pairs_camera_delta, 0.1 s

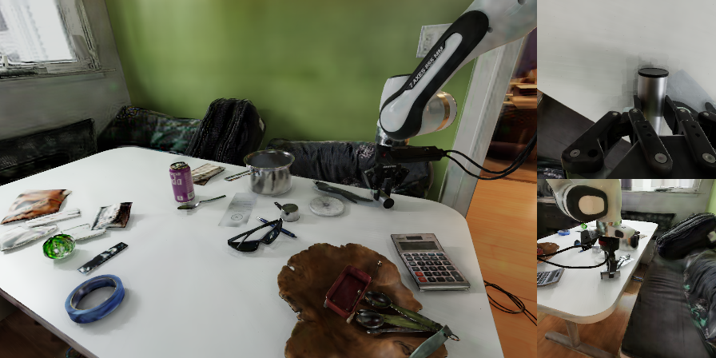R 348 51 815, 3 90 43, -99 9 -12, 31. Camera 433, -3 -90 -43

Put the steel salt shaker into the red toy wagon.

position x=+1 y=-1 z=-1 rotation rx=-0.1 ry=+0.0 rz=+0.1 grip=-31
